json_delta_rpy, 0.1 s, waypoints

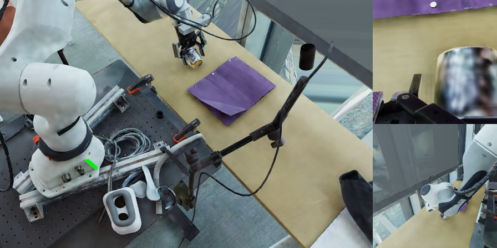R 594 183 30, -4 -53 -85, -100 4 2, 88. Camera 15 -503 990, 32 41 -86, 79 -62 0

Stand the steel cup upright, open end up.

{"arm": {"position": {"x": 3.8, "y": 5.5, "z": 3.7}, "rotation": {"roll": -1.5, "pitch": -0.9, "yaw": -0.3}}}
